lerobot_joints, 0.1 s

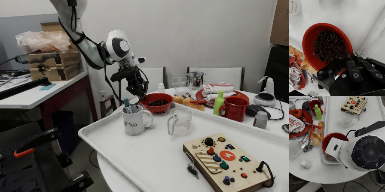R joints 45 61 -23 -90 1 147 6, 639 229 55, 14 -30 -95, -41 85 -33, 4. Camera 155 -369 396, 59 71 -39, 75 -66 -7
{"j1.pos": 44.5, "j2.pos": 61.0, "j3.pos": -23.2, "j4.pos": -90.2, "j5.pos": 0.8, "j6.pos": 147.2, "j7.pos": 6.2, "grip.pos": 5}

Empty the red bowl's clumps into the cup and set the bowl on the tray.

{"j1.pos": 45.4, "j2.pos": 57.6, "j3.pos": -23.9, "j4.pos": -92.9, "j5.pos": 0.4, "j6.pos": 146.4, "j7.pos": 5.9, "grip.pos": 0}
